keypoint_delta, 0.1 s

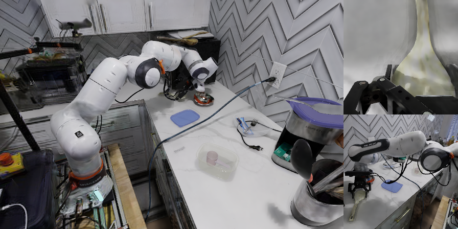R 37 565 1031, -61 76 22, 33 0 94, 80. Camera 577, -1 57 82, 100 1 0

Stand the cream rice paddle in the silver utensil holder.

R497477495517504536492504461
